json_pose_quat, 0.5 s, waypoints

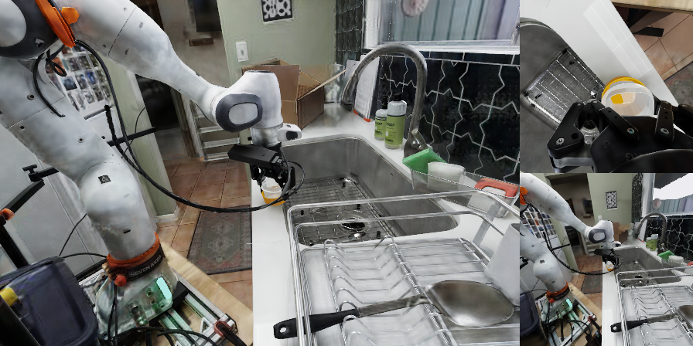R 357 -171 273, 0 0 -100, -5 100 0, 76. Camera -129 -634 676, 62 65 -44, 67 -73 -13
{"arm": {"position": [0.357, -0.171, 0.273], "rotation": [0.002, -0.027, 1.000, -0.002], "gripper": 0.076}}

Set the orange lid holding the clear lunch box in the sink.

{"arm": {"position": [0.415, -0.151, 0.302], "rotation": [0.001, -0.028, 1.000, -0.001], "gripper": 0.040}}
